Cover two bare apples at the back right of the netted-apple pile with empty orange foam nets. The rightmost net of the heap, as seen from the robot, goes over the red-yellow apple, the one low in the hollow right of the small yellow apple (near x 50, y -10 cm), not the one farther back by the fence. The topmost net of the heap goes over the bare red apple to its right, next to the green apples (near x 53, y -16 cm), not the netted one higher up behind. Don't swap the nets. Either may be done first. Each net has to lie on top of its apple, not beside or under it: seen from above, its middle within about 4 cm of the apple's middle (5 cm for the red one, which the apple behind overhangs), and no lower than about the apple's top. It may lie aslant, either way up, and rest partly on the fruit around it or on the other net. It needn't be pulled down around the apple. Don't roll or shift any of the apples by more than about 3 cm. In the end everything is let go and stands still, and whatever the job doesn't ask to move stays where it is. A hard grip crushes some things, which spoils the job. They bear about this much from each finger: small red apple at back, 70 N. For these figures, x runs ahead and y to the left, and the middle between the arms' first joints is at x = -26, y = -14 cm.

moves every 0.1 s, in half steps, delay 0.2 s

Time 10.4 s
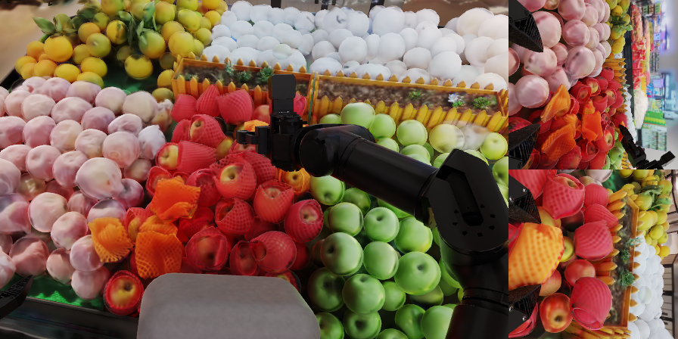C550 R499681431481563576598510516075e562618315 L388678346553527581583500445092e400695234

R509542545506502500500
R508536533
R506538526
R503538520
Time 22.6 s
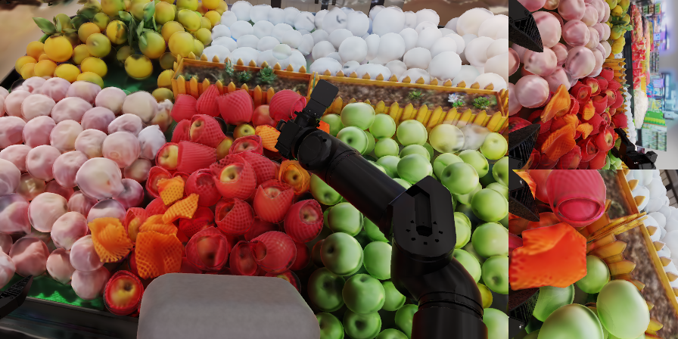C550 R530697440520572567585521451088e553635319 L388678346553527581583500445092e400695234

hold
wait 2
R497488492
R493478482
R490458467
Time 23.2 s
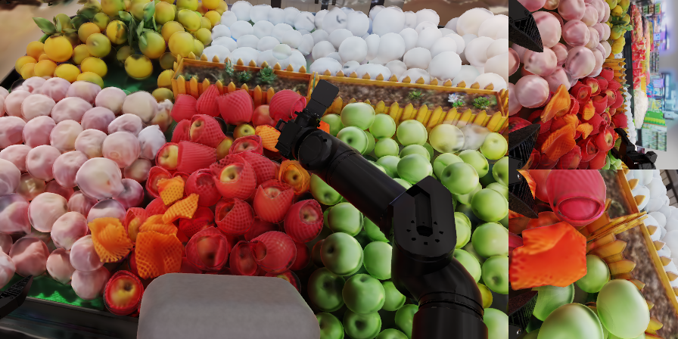C550 R530697440520572567585521451092e553635319 L388678346553527581583500445092e400695234

R487446455
R485434451
R488430447
R492420441
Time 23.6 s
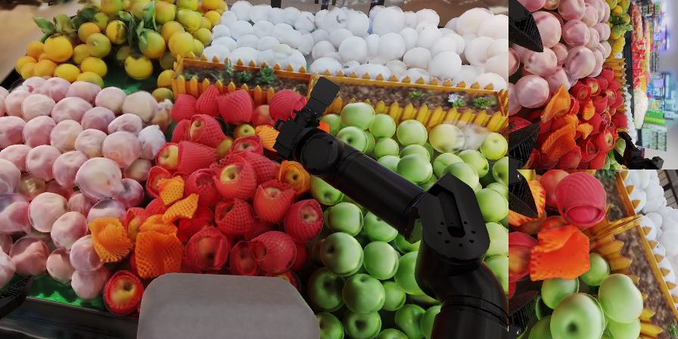C550 R528689432521572566584521451092e562631317 L388678346553527581583500445092e400695234

R494414437
R493432455
R494456474
R499482486
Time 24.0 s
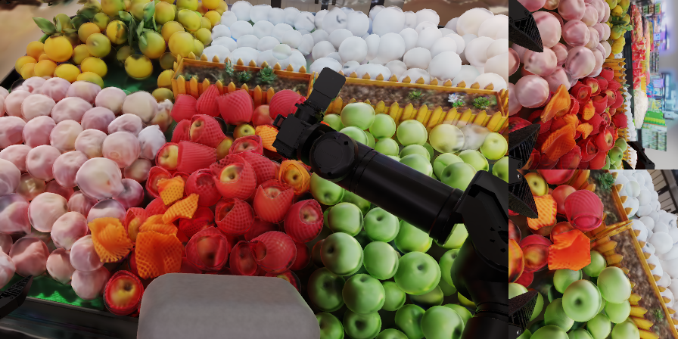C550 R527676421521572566584521451092e571625313 L388678346553527581583500445092e400695234

R500492496
hold
hold
hold
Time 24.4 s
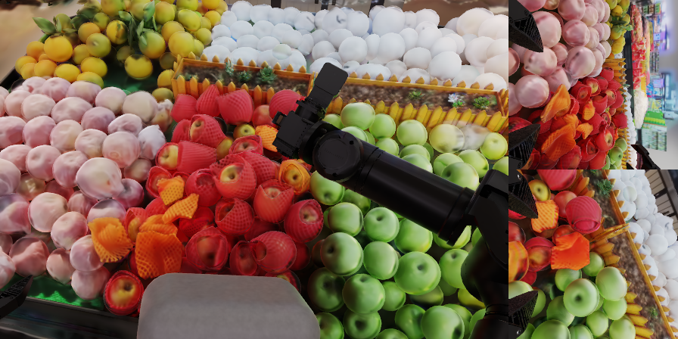C550 R526671417520572567585521451092e573623311 L388678346553527581583500445092e400695234

hold
hold
hold
hold
